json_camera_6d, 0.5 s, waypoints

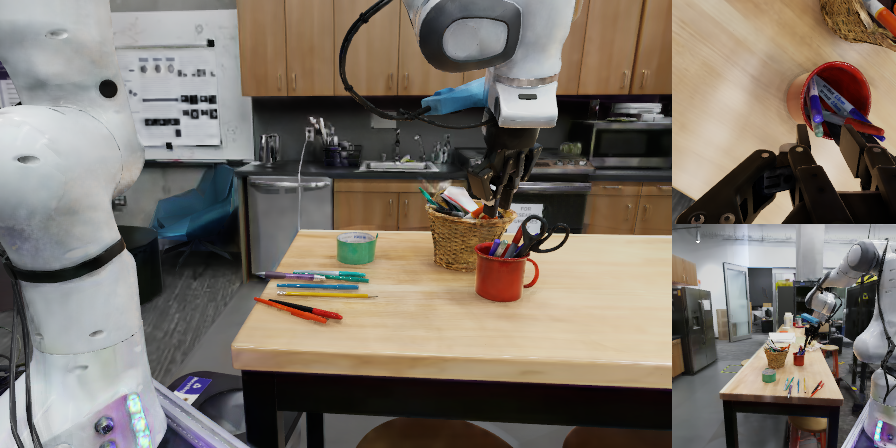R 250 -29 705, 6 79 61, 82 -39 42, 26. Camera 337, -1 -96 -27
{"arm": {"position": [0.250, -0.029, 0.705], "rotation": [-0.572, -0.475, 0.669, 0.818, -0.388, 0.425], "gripper": 0.026}}

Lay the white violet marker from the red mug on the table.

{"arm": {"position": [0.261, -0.020, 0.708], "rotation": [-0.564, -0.469, 0.680, 0.824, -0.379, 0.421], "gripper": 0.026}}
